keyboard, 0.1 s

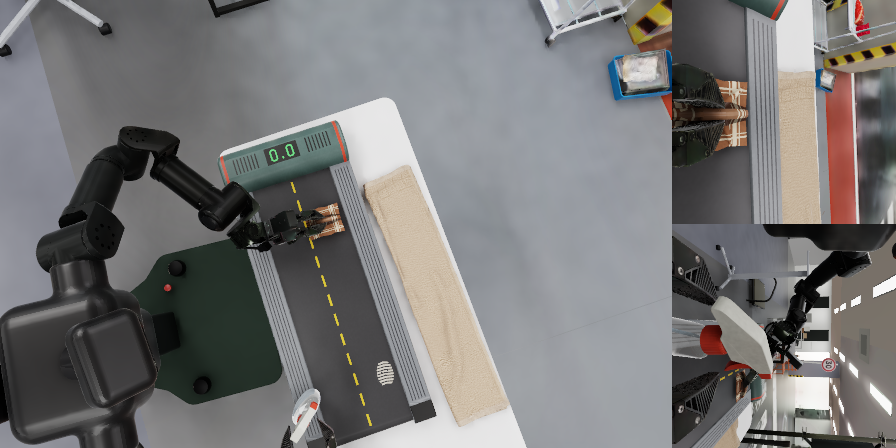R -73 1231 -336, -27 5 96, 96 0 27, 70. L -30 1379 183, 76 60 23, 28 1 -96, 12. Camera 1477, 1 99 12, 100 -1 0

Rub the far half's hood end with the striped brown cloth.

L> d4 s15 x12
